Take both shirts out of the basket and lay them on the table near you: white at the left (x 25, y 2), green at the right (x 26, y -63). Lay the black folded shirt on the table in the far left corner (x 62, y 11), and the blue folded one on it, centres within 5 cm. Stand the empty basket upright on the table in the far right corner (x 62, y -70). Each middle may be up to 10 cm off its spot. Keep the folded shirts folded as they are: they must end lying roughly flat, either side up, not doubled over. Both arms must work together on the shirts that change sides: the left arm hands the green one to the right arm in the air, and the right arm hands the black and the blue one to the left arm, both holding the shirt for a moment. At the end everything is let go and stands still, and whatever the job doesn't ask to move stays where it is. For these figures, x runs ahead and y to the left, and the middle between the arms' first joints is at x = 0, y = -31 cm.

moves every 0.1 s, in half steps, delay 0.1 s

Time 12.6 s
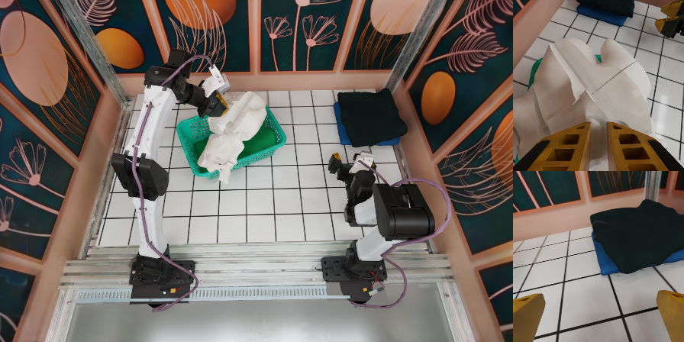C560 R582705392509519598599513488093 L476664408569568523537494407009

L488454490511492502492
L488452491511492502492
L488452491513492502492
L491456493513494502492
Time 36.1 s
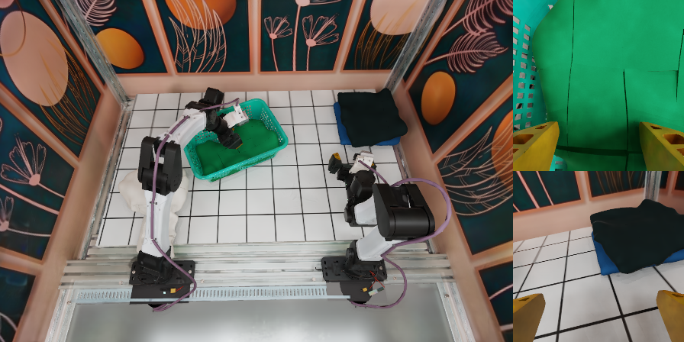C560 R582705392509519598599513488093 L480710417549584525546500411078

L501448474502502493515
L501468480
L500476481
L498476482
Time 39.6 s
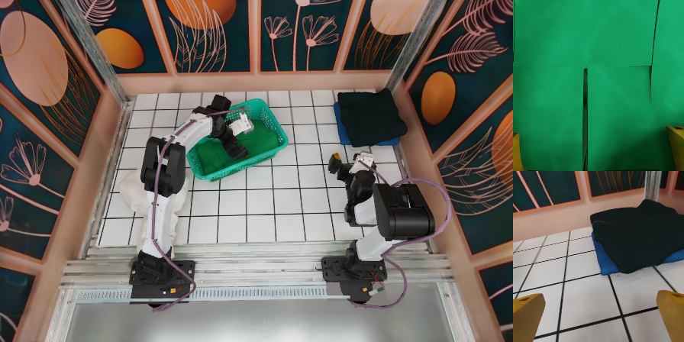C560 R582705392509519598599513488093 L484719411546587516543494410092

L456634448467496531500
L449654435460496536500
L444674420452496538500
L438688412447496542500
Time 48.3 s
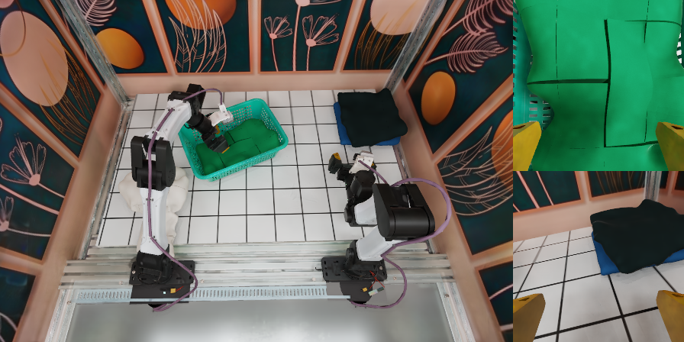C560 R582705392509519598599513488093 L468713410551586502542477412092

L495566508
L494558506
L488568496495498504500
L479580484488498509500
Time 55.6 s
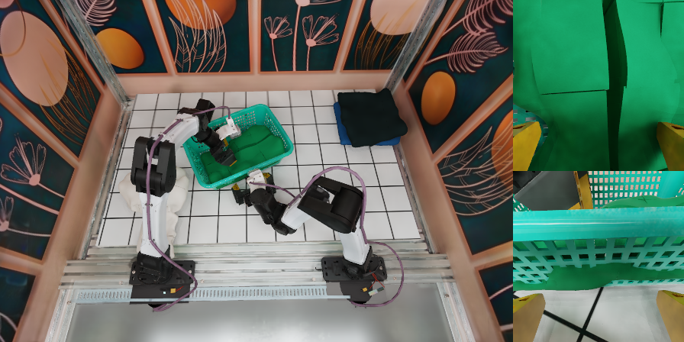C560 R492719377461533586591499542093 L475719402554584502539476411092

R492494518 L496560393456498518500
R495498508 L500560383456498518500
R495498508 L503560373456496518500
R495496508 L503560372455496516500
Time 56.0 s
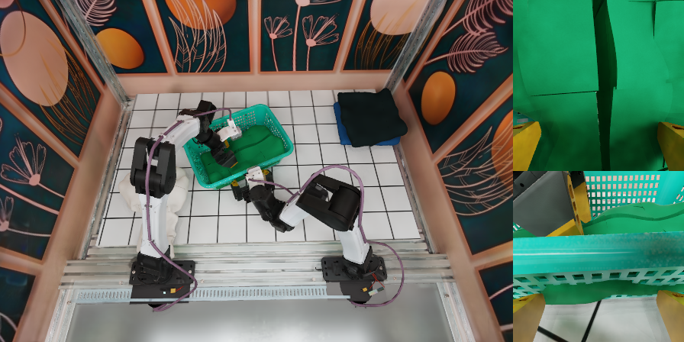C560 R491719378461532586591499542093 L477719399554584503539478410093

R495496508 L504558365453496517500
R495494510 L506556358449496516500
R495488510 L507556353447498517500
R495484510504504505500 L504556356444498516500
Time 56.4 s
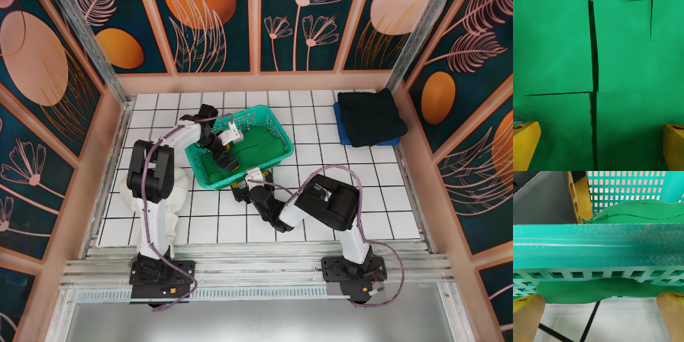C560 R491721377461533586590497543093 L478719397553585506540482410093

R496482512505504507500 L500556364443498514500
R496484512504504505500 L498556369443500514500
R496484512504504505500 L496554370443500514500
R496484512504504505500 L496554372443502514500
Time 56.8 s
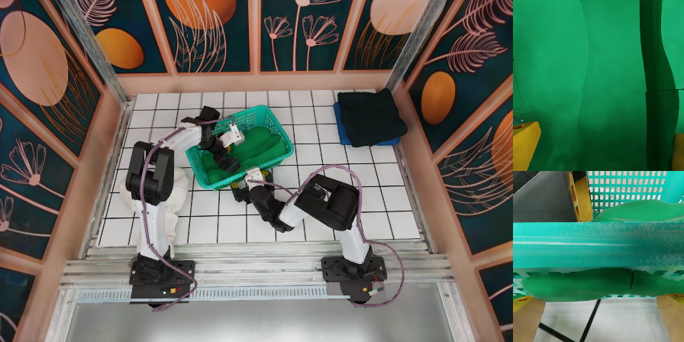C560 R491721377461533586590497543093 L479719396552585507541482411093

R496484512504504505500 L496554372443502514500
R496484512505504507500 L496554372443502514500
R496484512505504507500 L496554372443502514500
R496484512505504507500 L496554372443502514500
R496482512505504507500 L494554372443502514500
R496482512505504507500 L494554372443502514500
R495482510504504505500 L494554372443502514500
R496482512505504507500 L494554372443502514500
R498482511504504505500 L496544393453502511500
R496482512505504507500 L497536414463502509500
R495482510505504507500 L497522446477500506500
R495482510505504507500 L500506477490500502500
R498482511505504507500 L499486492494500502500
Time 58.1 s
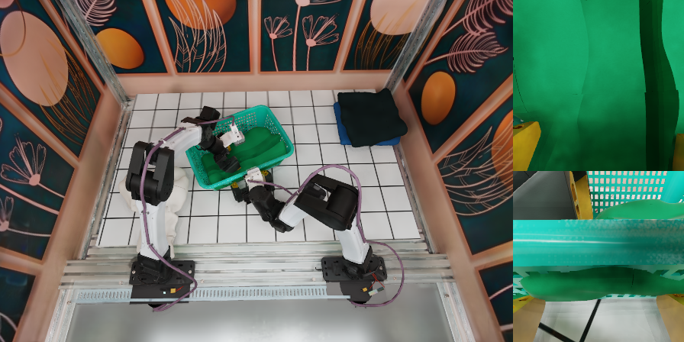C560 R491721377461534586590497543093 L479719396552585507541482411093

R497482510505504507500 L497468503498500501500
R497484510502504506500 L483464517498502513500
R499490504 L470466530496502525500
R504500499 L453482540497504539500
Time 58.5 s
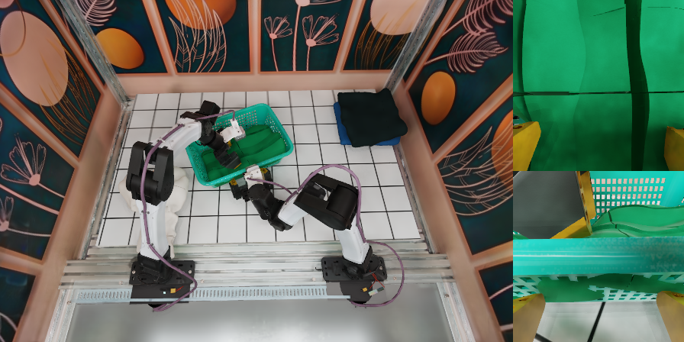C560 R489718380461530587591499541093 L480712400552585507540483410093

R508508493 L435500543495502551500
R508512493 L428514530494502553500
R508510493 L426516525492502554500
R508512493 L438516505491500541500
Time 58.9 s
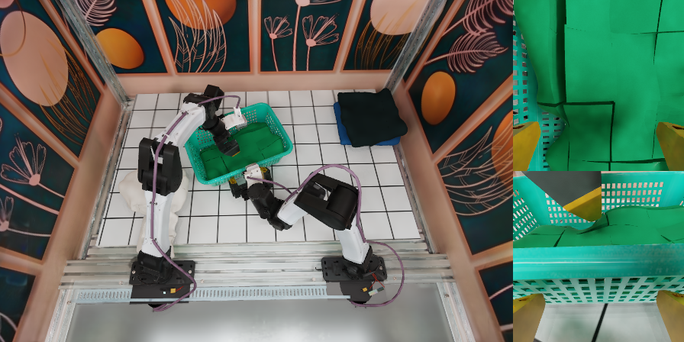C560 R489717380461529587591500541093 L475710409536593507541492409093

R508510493 L450514497494500530500
R508510493 L459514485493498522500
R506510494498498494500 L468510493497498516500
R504508494 L471508498498498513500
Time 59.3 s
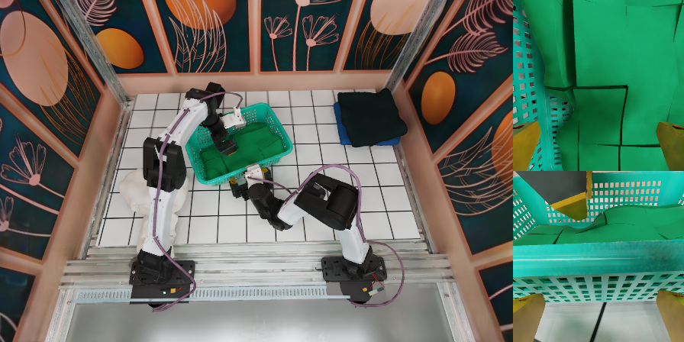C560 R490718380462530587592500540093 L472711409528596505541493409093

R502506495 L475508501500498511500
L480506499499498509500
L487506500500500506500
L492504501
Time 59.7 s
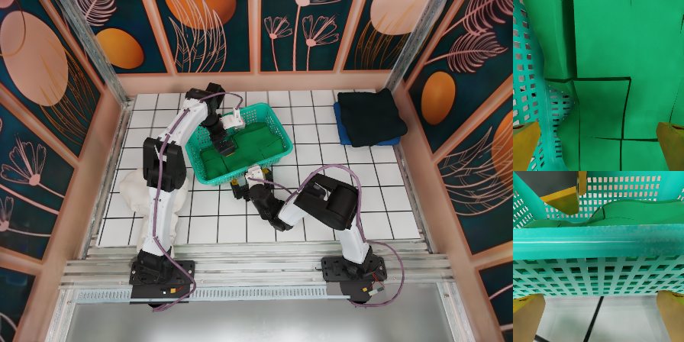C560 R491719379462531587592499540093 L470711409524597505541494409093

R497496499 L494502500
R498496501
R498496501
R497500499
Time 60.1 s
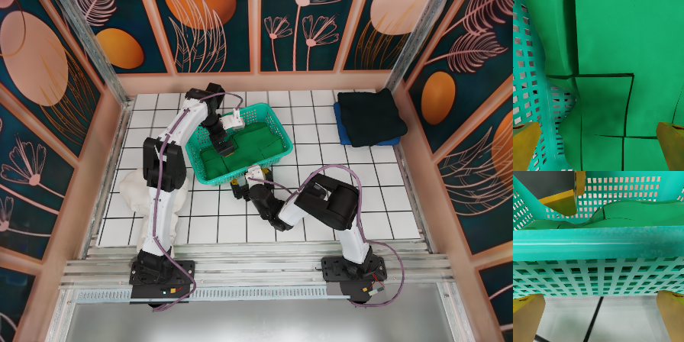C560 R491719379462531587592499540093 L470711409523597505541495409093

R496500499
R497500499
hold
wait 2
L501506508512500498486
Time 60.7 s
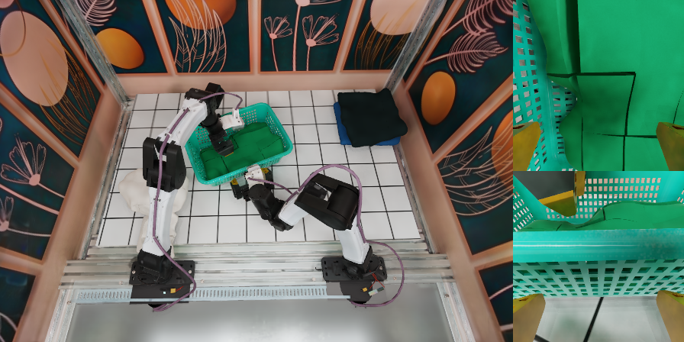C560 R491719379462531587592499540093 L469711409523597505541495409093

L500510519523500498486
L498508537544502497471
L503476567566502495479
L504470577570502494481
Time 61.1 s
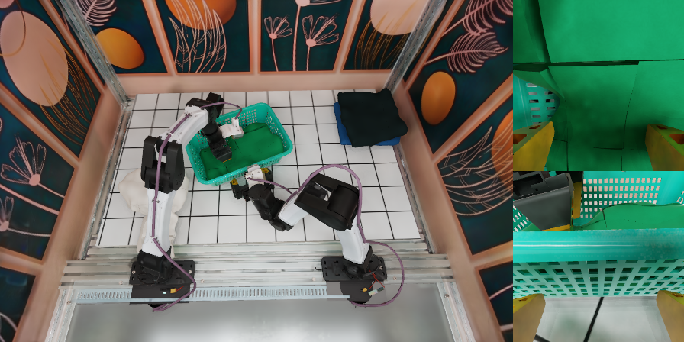C560 R491719379462531587591499540093 L468719406523597510540500408058

L508486580562502495492
L505504568546500498500
L502516552532500501500
L493528534519498506500
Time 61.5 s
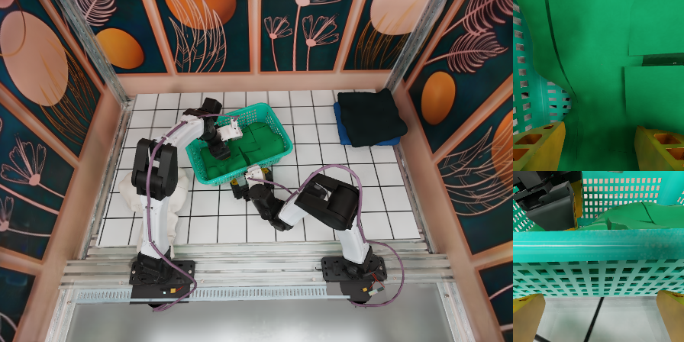C560 R491719379462531587591499541093 L468721409526594522539510409052

L487546517509498512500
L481560505503498514500
L475574496496498518500
R496502506 L475574496496498518500
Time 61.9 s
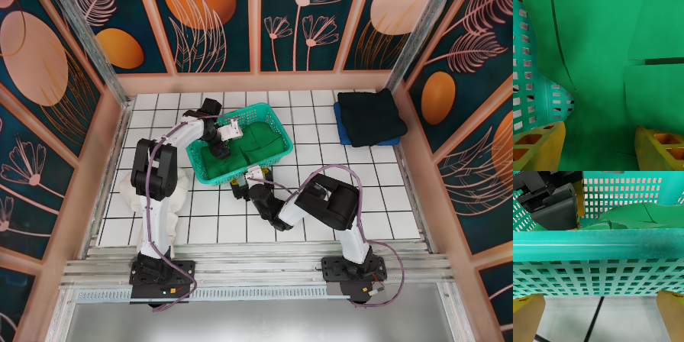C560 R491719379462531587591499541093 L468721410526594523539512409052

R494502513 L475572496496498518500
R492502518 L481576483491500516500
R488500526 L485578471485500516500
R487500522 L491580458479502514505
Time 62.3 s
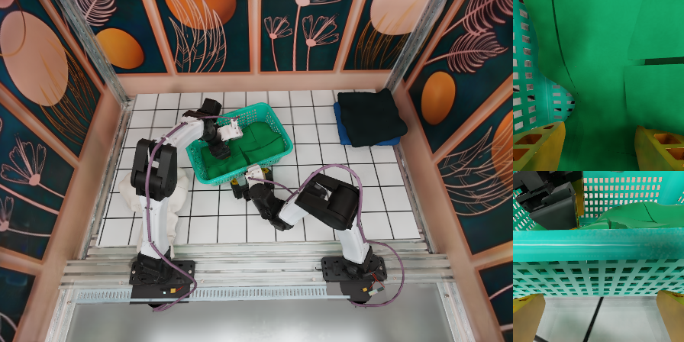C560 R491719380462531587591499541093 L468721410526594523539512409052

R487500517 L494584447475504513505
R489504510 L496582436470502511518
R490504512 L502582423465504510516
R490504512 L507580408460504508531
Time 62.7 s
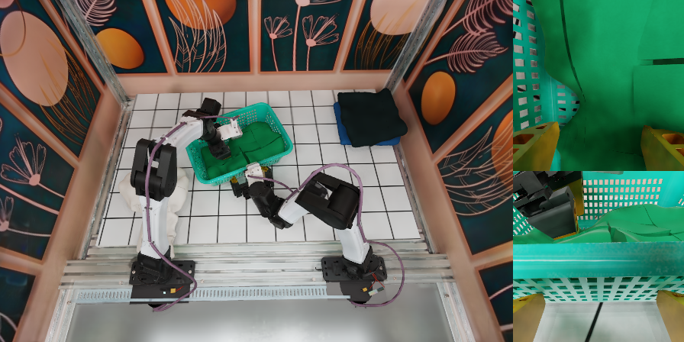C560 R491718381462531587591499541093 L468720411526593525539514409070

R490504512 L511580396458504507523
R489502510 L510582399458504509513
R491500510 L509580401458504509500
R491498510 L508578406458504509500
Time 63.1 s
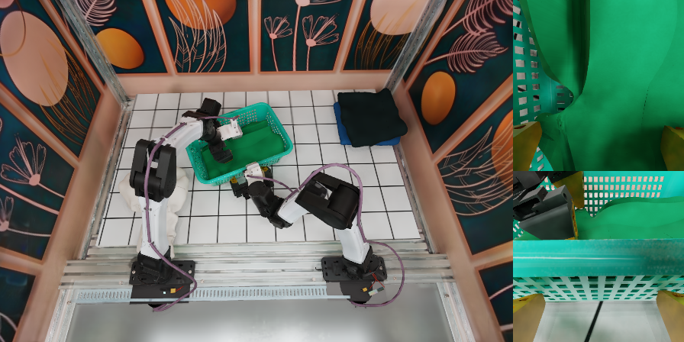C560 R490719381462532587591498541093 L468720410526593526540513410091

R491498510 L508582404457506509500
R491496510 L508582404457506509500
R495492508 L508582404458506509500
R494490506502500506500 L508582404458506509500
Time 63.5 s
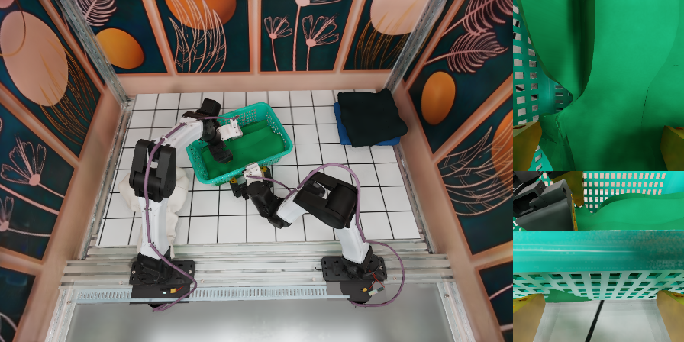C560 R490720381462533587591497541093 L468720410527593525541513410091

R494490506504500505500 L508582404458506509500
R494488506504500505500 L508580406458506509500
R494488506502500506500 L509580407459508510500
R496488506502500506500 L508580406459508510500
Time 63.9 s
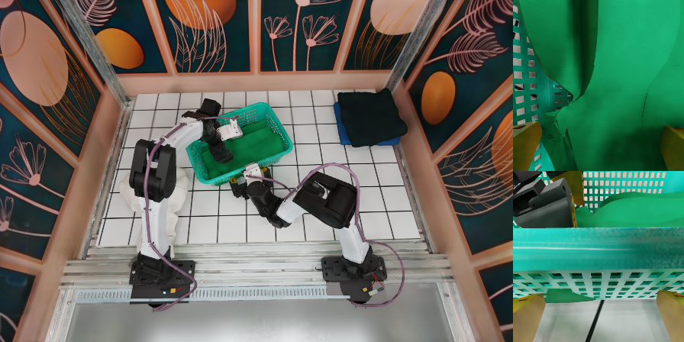C560 R490720381462533587591497541093 L468720410527593525541513410091

R496488506504500505500 L508582406459508510500
R496488506502500506500 L508582406459508510500
R496488506502500506500 L508582406459508510500
R496488506504500505500 L508582406458508509500
R496488506504500505500 L508582406459508510500
R496488506504500505500 L508582406459508510500
R496488506502500506500 L508582406459508510500
R496488506502500506500 L508582406459508510500
R496488506504500505500 L508582406459508510500
R496488506504500505500 L500586413454504508500
R496488506502500506500 L492590420449502506500
R496488506502500506500 L484594427444500505500
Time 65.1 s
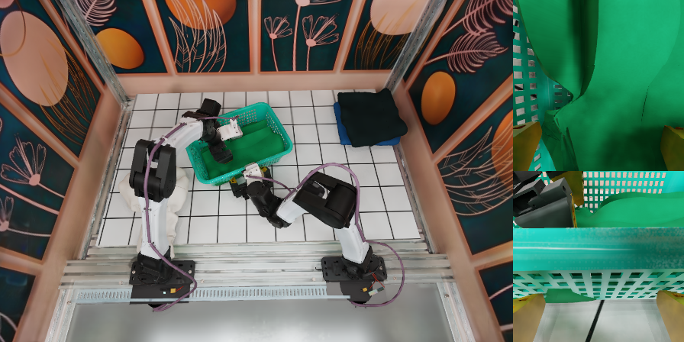C560 R490720381462533587591497541093 L468720410527593524541512410091

R496488506502500506500 L478598433441498502500
R496488506504500505500 L472598440444496503500
R496488506504500505500 L466598446447496506500
R496488506502500506500 L470596445455498510500
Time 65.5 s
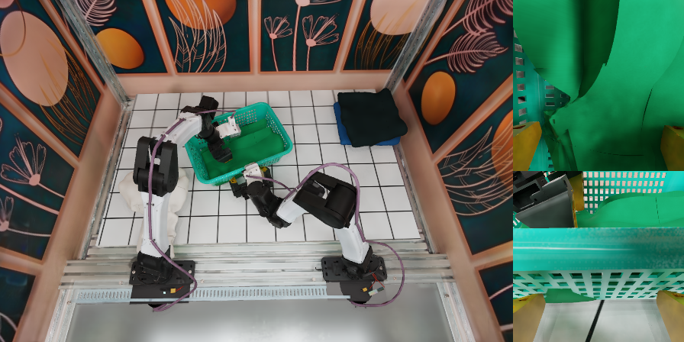C560 R490720382462533586591497541093 L468722410534593512542496409092

R496488506502502506500 L473592444460500514500
R495488504502502506500 L473590444466502517500
R497488503504502505500 L473588444467502520500
R497490503504502505500 L473588444469502520460
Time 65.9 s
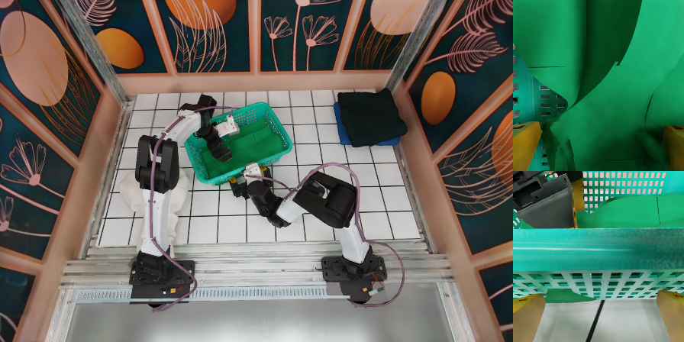C560 R490720382462533586591497541093 L468723409536593508543492410085

R497488503502502506500 L473588444469502520460
R496490501 L472588451473502520475
R499494498 L469590460478502523488
R500494500 L469588460478504523488
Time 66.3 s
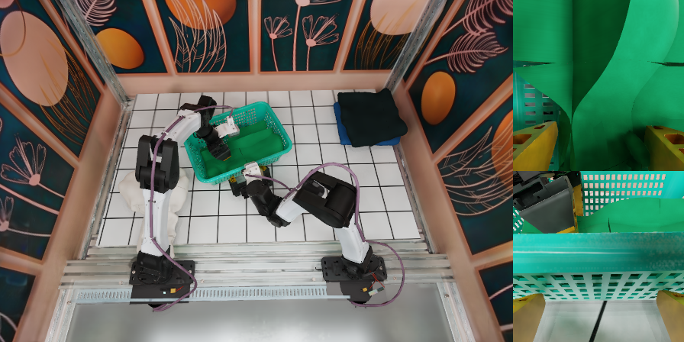C560 R489720382462532587591498541093 L469723408537593506543489410065

R500494500 L469588460478502523488
R499494498 L469590460478504523490
R499494498 L469590460478504523490
R500494500 L469590460478504523490
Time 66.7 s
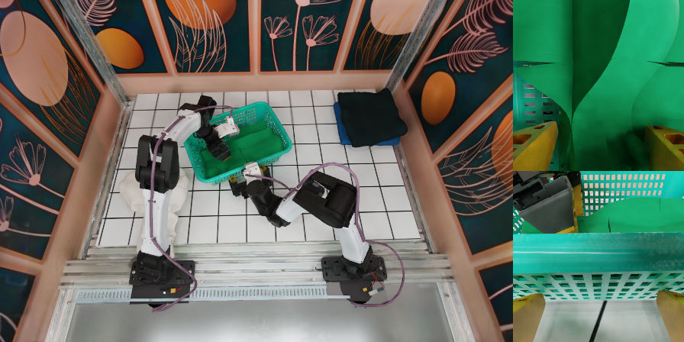C560 R489720382462532587591498541093 L469722408537593506543488410065

R500496500 L469588460478504523490
R500496500 L469590460478504523490
R500496500 L469590460478504523490
R500496500 L469590460478504523490
R500496500 L469590460478504523490
R500496500 L469590460479504525490
R500496500 L471590460479504525490
L469590460479504525490
L469590460478504523490
R511494477 L476570468483502519490
R522490454 L484550478488502513490
R538478433502498499500 L493524488493502505490
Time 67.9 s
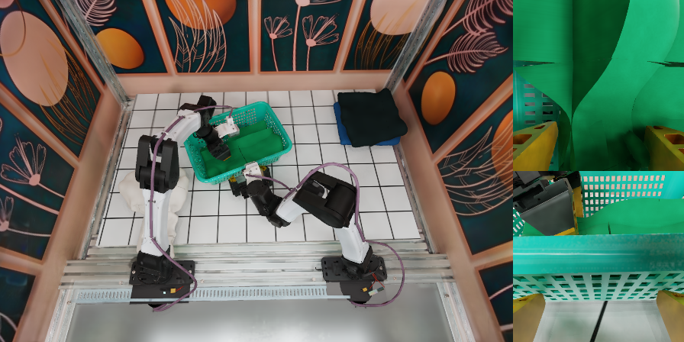C560 R489718381461529587591501541093 L469722408537593506543488410064

R551478418497498492500 L503498497497500499490
R560468436495494487500 L504488494491502488490
R564462460493490481500 L505480492485502482490
R566462483491486476500 L508472487486502479490
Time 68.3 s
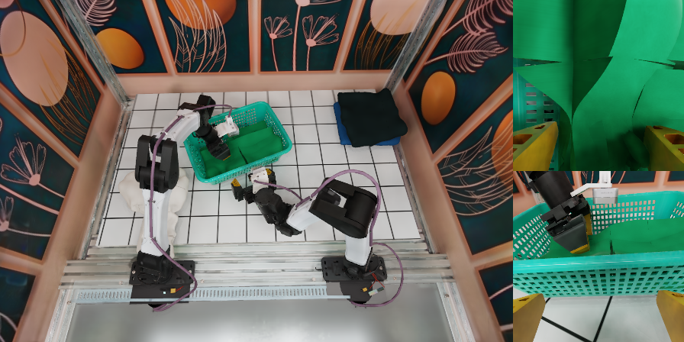C560 R494703373455520587589509544093 L468721408540592505543486411063

R562474490486480467500 L513466483491504480490
R559494494483474457500 L518454479498504484490
R551510488479468452500 L521440482504504488490
R538528482476468451500 L523428481509504490490
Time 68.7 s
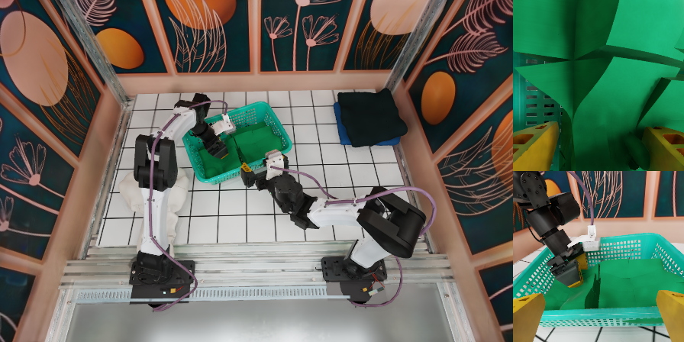C560 R503682376451513586587510548093 L467720408543590502543481412062

R527534480475468454500 L522414479514504493490
R511552477476474458500 L520404480519504493490
R504568475476480462500 L520402484521502493490
R501580474477484466500 L522418490519502493490
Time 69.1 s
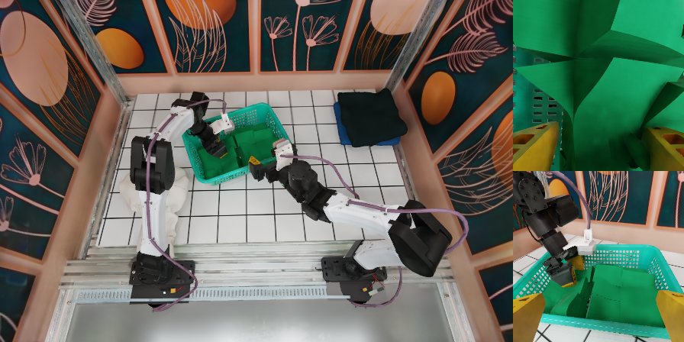C560 R506677377445518581583506555093 L467714406543590505543484411061

R504578475480488467500 L523436494515502495490
R505568479483490470500 L522450496511502494467
R508566480484492472500 L518456498511502494467
R508560482484494474500 L517456500511502494467
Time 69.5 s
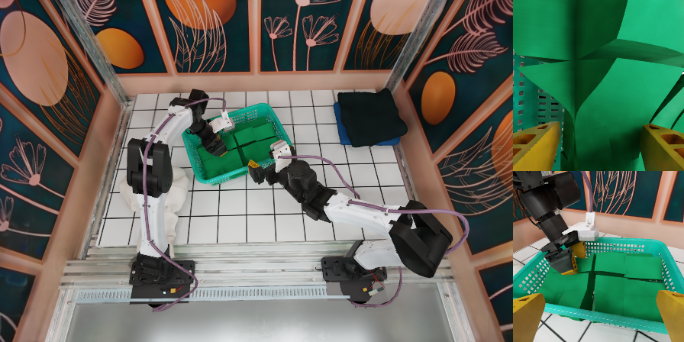C560 R505681375443523579581503558093 L467711405544590507542486411060

R510554486486496479500 L517456500511502494490
R509544488488498483500 L517458500511502494490
R509536490489500487500 L513466502509500495490
R508528493490500491500 L509480501505500496490
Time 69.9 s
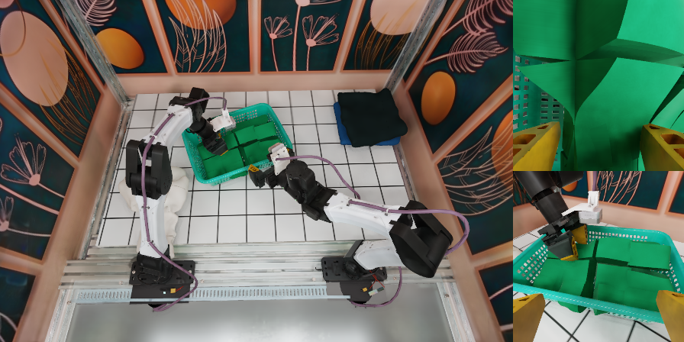C560 R505685374443530577580500559093 L469706405545589510541490409060

R507520495494500494500 L504496501
R504512499 L503504501
R502506499 L503506501
L503506501
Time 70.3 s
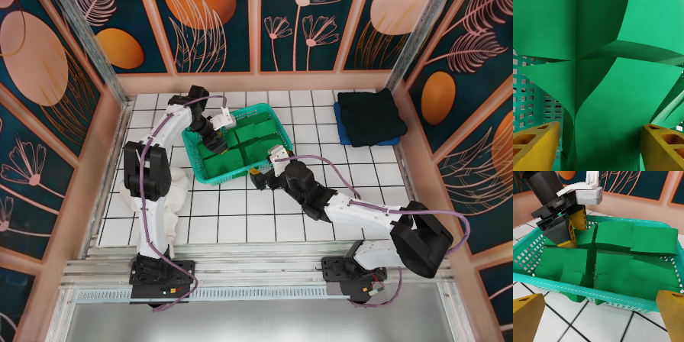C560 R506686374444533576580499560093 L469705405545589511541490410060

L503504501
L503504501
L503504501
L501506502
L501506502
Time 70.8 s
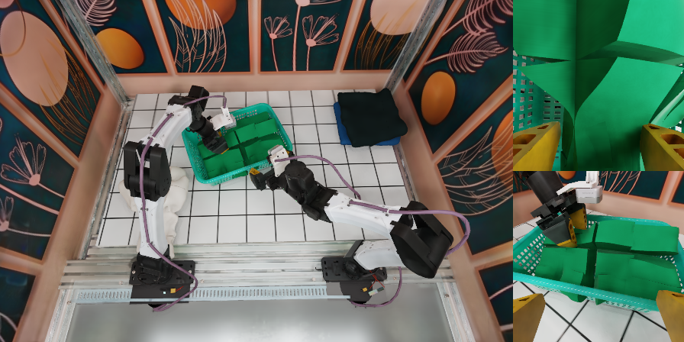C560 R506687374444533576580499560093 L469705404545588510541489410060

L501506502
L501506502
L499506503
L499506503
L499506503
L499506503
L499506503
L499504503
L499504503
hold
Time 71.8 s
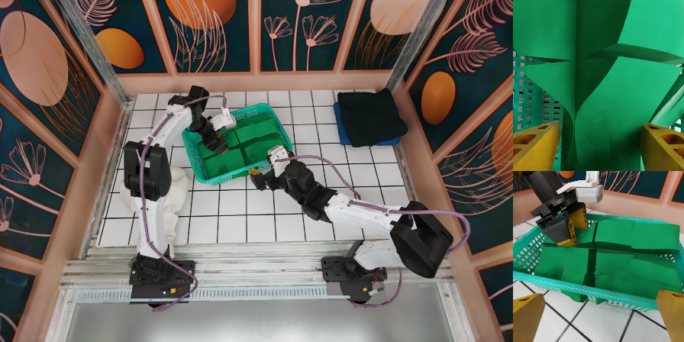C560 R506687373444533576580499560093 L470706404546588510541489410059

hold
hold
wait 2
R521486493504488505500 L500474500504500499490
R541474485507474508500 L500450500508500499490
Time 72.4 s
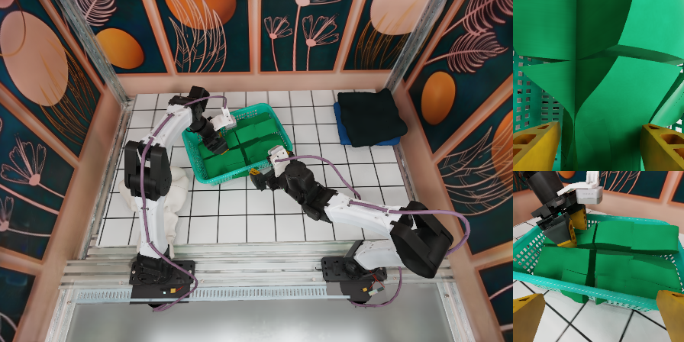C560 R509687373443533575580500561093 L470706404546589510541489410059

R565454473511456513500 L501422497512500498490
R567434461516438515500 L501396496516500498490
R556434454517420517500 L498378490519500495490
R545448448514404514500 L498364484521500494490
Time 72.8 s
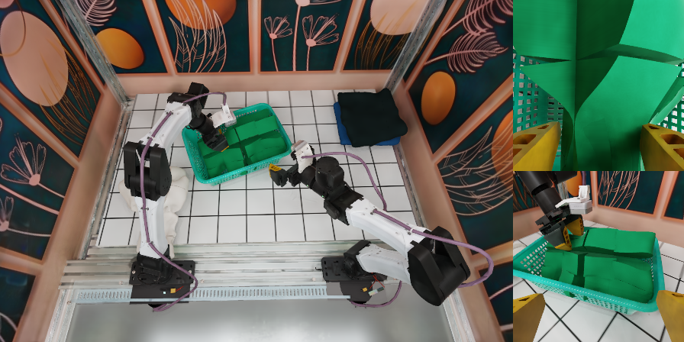C560 R525675375428518567568501573093 L470698405546588513541491409059

R517468453506396511500 L498356475523502492490
R498462460505392513500 L498354471521504488490
R482454468507402514500 L498360460518506485490
R485454469507418514500 L499368451514510484490
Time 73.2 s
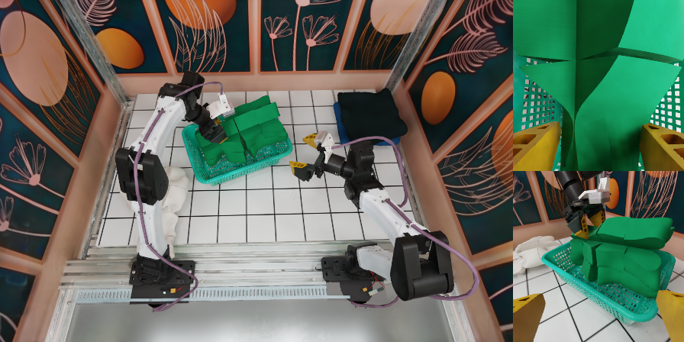C560 R529671375406512533533502594093 L471682404551584519540496408059

R488470466504442511500 L497376439513514483490
R492482471500462506500 L494382430513518483490
R492494477497478503500 L490396414511524483490
R494498489494486502500 L490406406512528485490
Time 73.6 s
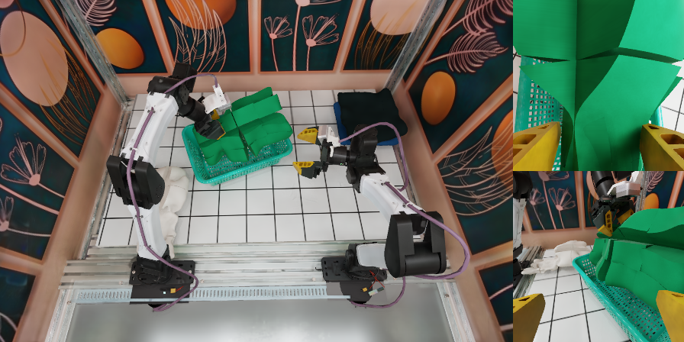C560 R528668371402507517517499599093 L470671397558580516533495406059

R497500497494492500500 L491422397512532487490
R497500499494494500500 L492438390511534490490
R498502501494496500500 L492454390507534491490
R498504501493498498500 L492466396504532492490
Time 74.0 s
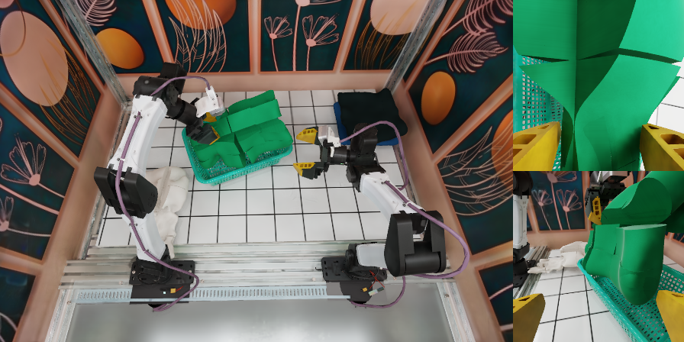C560 R528667371401507514514499599093 L470664386563577512520498402059

R498506501493498498500 L492474424502524495490
L494480447502516495490
L495482462502508495490
L495482468502506495490
